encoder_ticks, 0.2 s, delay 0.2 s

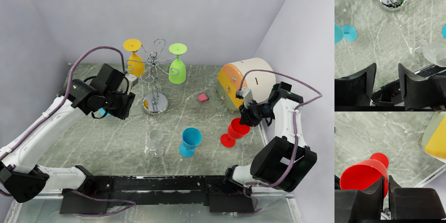R joints -27 81 67 -68 -30 -72, 253 -371 154, 36 39 -85, 74 -68 0, 5. L joints -36 76 82 -64 -5 -5, 243 147 245, 48 -24 -84, -48 -88 -2, 45. Camera -124 -4 854, 52 -4 -86, -1 -100 4
1740,2970,2814,1278,1702,1225,5,1636,2909,2977,1316,1988,1987,45

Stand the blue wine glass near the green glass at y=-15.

1740,2969,2814,1278,1702,1225,0,1796,2964,3044,1277,2096,2140,44
